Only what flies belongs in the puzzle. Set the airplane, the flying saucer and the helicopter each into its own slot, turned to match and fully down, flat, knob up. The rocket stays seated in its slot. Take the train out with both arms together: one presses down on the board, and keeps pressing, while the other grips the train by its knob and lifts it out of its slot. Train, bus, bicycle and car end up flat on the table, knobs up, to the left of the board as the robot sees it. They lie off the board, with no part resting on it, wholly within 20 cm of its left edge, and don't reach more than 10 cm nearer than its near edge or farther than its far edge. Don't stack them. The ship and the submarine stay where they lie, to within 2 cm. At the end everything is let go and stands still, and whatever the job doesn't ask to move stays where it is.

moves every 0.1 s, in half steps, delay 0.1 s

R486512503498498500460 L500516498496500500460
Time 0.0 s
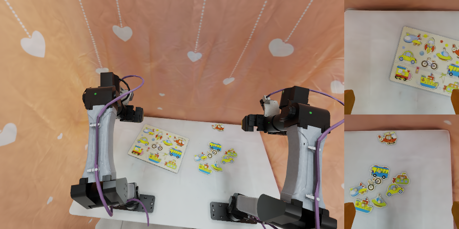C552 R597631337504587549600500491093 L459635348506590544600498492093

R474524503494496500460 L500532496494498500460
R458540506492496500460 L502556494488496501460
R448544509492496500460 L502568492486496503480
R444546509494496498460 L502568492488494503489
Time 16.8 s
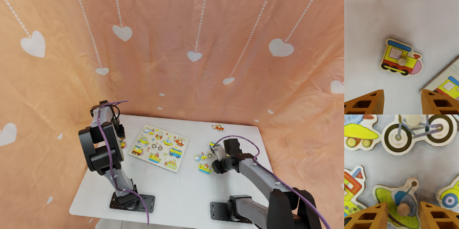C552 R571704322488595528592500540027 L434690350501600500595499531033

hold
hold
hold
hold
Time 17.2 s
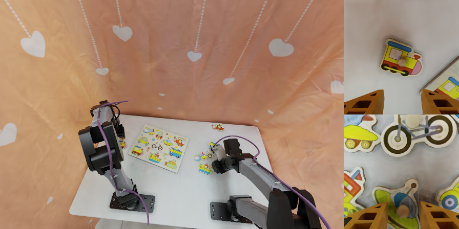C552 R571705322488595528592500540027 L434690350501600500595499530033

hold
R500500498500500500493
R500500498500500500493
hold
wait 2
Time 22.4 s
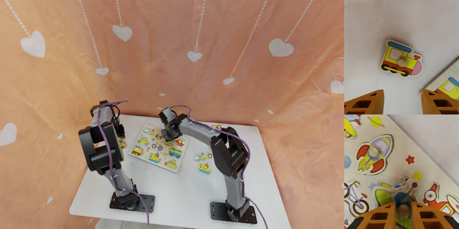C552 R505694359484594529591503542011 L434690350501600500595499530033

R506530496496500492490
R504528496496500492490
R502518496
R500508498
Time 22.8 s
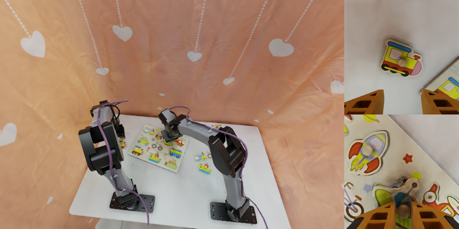C552 R505697359487595528591501541011 L434690350501600500595499530033

hold
hold
hold
hold
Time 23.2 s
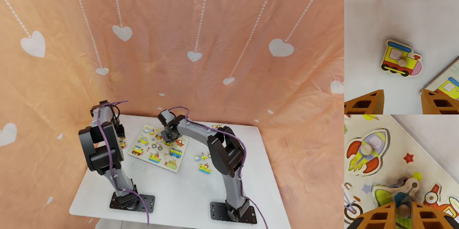C552 R505698359487595528591500541011 L434690350501600500595499530033

hold
R498506498
R496512496
R496514496
R496520492500500500490
R496524492
R496526492502500502490
R496528494
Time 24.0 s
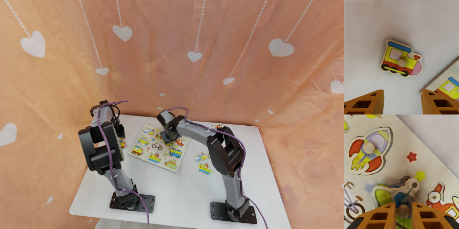C552 R504698358487595528591500541011 L434690350501600500595499530033

R496528496
R494520500
R496520500
R498520500
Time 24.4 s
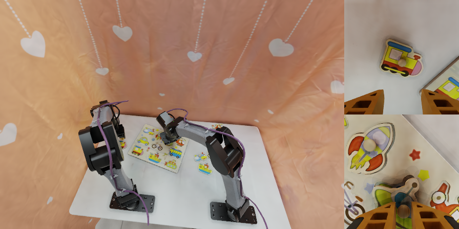C552 R504700358487595528591500541011 L434690350501600500595499530033

R500520498
R500518500
R500518498
R500514500
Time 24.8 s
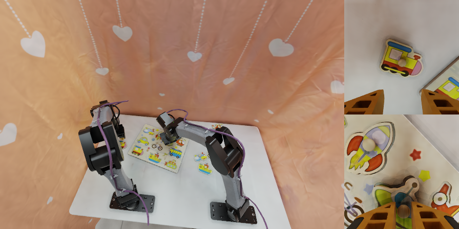C552 R504701357487595528591500541011 L434690350501600500595499530033

R498508502
R496502502
hold
hold
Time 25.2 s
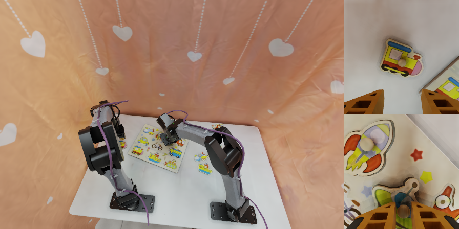C552 R504702358487595529591500541011 L434690350501600500595499530033

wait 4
R504504498
R504508498
R504510498498500498490
R500506502
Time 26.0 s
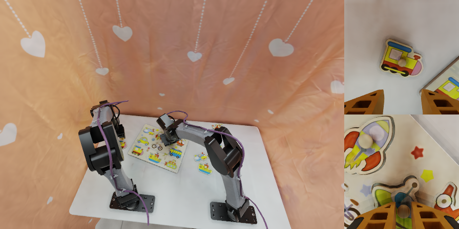C552 R504703357487595528591500541011 L434690350501600500595499530033

R498504502
R500504502
R500504502
R500504502
R500504502
R500504502
R498504502
R498504502
R498504502
R498504502
R498504502
R498504502
R500504502
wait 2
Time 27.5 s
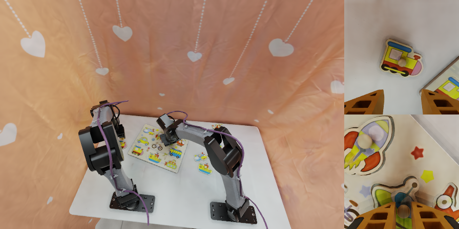C552 R504703357487595528591500541011 L434690350501600500595499530033

hold
R500498500
R498490502500500502490
R500490502
R500482500
R500484500
R500484500
R500484500
R500482500
R500484500
R498484500
R498484500
R498484500
R498484500
R498486498
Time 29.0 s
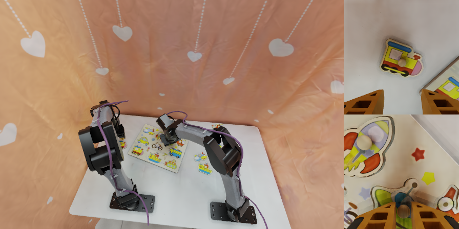C552 R504704357487595528591500541011 L434690350501600500595499530033

R498488498
R498488498
R500488500
R498490500
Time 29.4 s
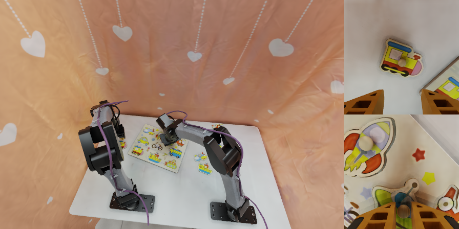C552 R504703357487595528591500541011 L434690350501600500595499530033

R498490500
R498490500
R500490502
R500492502
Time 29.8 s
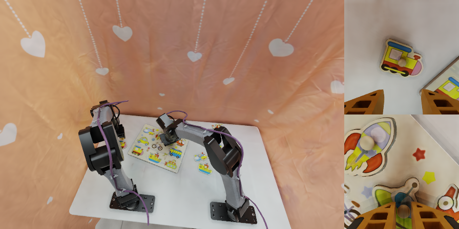C552 R504703357487595528591501541011 L434690350501600500595499530033

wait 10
R502508498
R502512498500500498490
R504516496
R504518496498500496490
R506520496
R506520498
R506520498
R506520496
R506520496
R506520498
R506518498
R506520496
R506518496
R504516498
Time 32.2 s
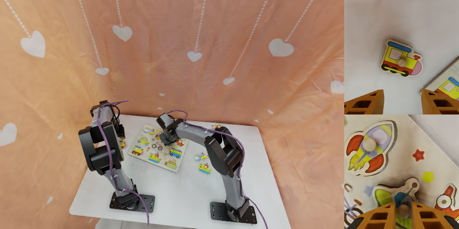C552 R504702357486595528591501541011 L434690350501600500595499530033

R502512502
R500510502
R500508502
R500506502
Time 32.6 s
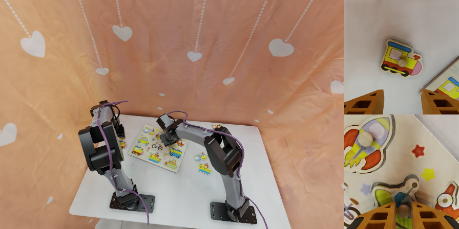C552 R504703357487595527591500541011 L434690350501600500595499530033

R500506504
R500506504
R500506502
R500506502
R500504502
R500504502
R500504500
R500504500
R500504502
R500498502
R498492504502500502490
R498490502
R498488502
R498488502
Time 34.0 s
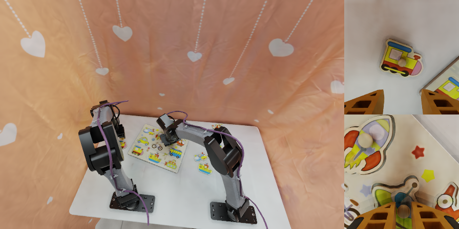C552 R504703357487595528591500541011 L434690350501600500595499530033

R498486502
R498484500
R498484500
R498484500
R498482502
R498484500
R498484500
R498484500
R498484500
R498484500
R498486500
R498486500
R498486500
R498486500
R498486502
R498488502
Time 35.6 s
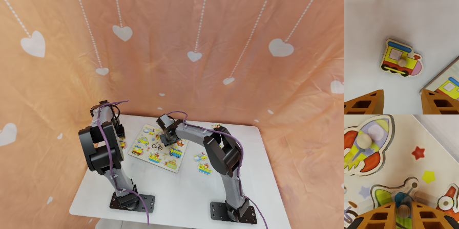C552 R504704357487595528591500541011 L434690350501600500595499530033

R498490500
R500494500
R500496500
hold
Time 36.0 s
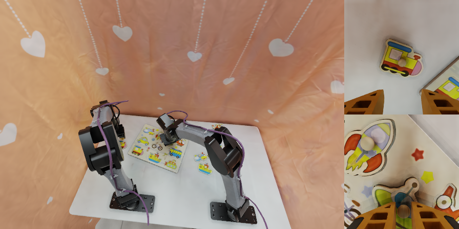C552 R504702357487595529591500541011 L434690350501600500595499530033

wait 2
R498502500
R500506498
R500508498498500498490
R502510498
R502512498
R502512498
R502514498
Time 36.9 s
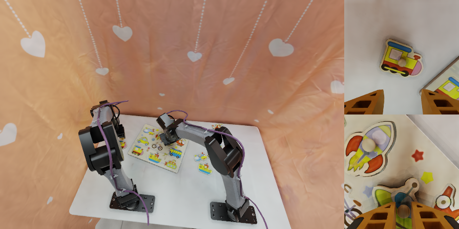C552 R504702358486595529591500541011 L434690350501600500595499530033

R502514498
R502514498
R502514498
R504514498
R504512498
R504512498
R502512496
R502512496
R502512498
R502512498
R502510498
R502508498
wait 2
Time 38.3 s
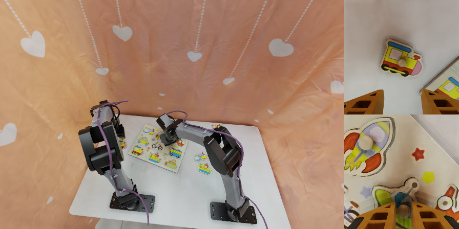C552 R504703357487595528591500541011 L434690350501600500595499530033

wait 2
R502506498
R502506498
R502504498
R502504498498500498516
R502504498498500498516
R502502498498500498521
R500494500500500500509
R500476500500500500505
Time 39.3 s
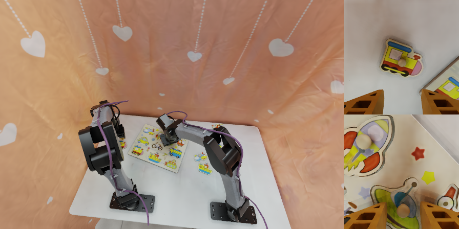C552 R504704357488595528591500541031 L434690350501600500595499530033

R500460500
R504436504
R505414510504500504500
R525414523510498507500
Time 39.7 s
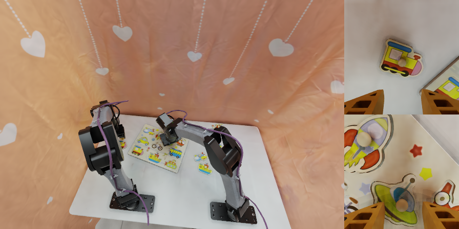C552 R504702357489596526591499541033 L434690350501600500595499530033

R546420531515498509500
R566426542519498511500
R575440544519496511500
R569454544521494513500
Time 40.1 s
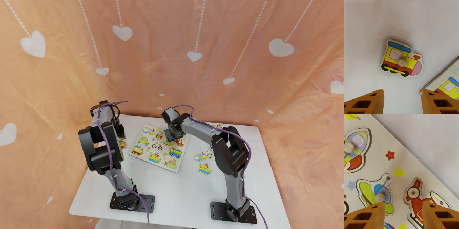C552 R515695361490595529592497539033 L434690350501600500595499530033

R559460549525490517500
R555458551529490518500
R551452555531490518500
R549446559533490520500
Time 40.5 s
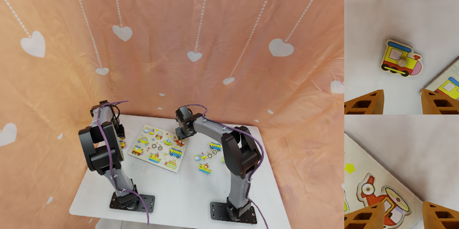C552 R529697366489594533592497539033 L434690350501600500595499530033

R549446559535488520500
R553448557535488518500
R553448555535488518500
R553446555537488518500
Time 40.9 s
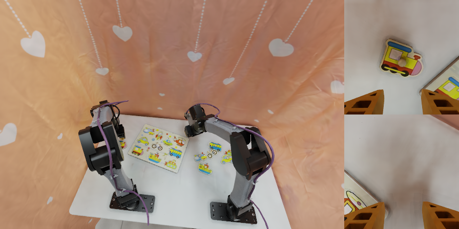C552 R539697371485591538592499540033 L434690350501600500595499530033

R553444555537488518500
R555442555537488516500
R555442555539488516500
R557442551539488516500
